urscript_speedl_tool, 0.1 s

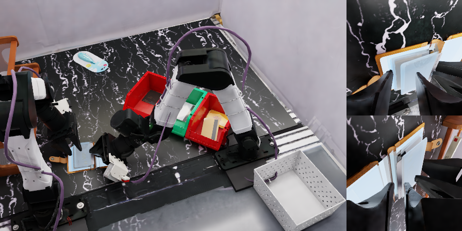R -243 939 703, -80 57 -18, -55 -82 -12, 15. L -313 935 722, 33 94 6, 92 -34 21, 31. Camera 964, 0 74 68, 100 0 0

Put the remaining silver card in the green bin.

speedl(in_tool([0.000, 0.000, 0.000, 0.00, 0.00, 0.00]), a=5) # right
rq_move(228) # right
speedl(in_tool([0.000, 0.000, 0.000, 0.00, 0.00, 0.00]), a=5) # left
rq_move(164) # left
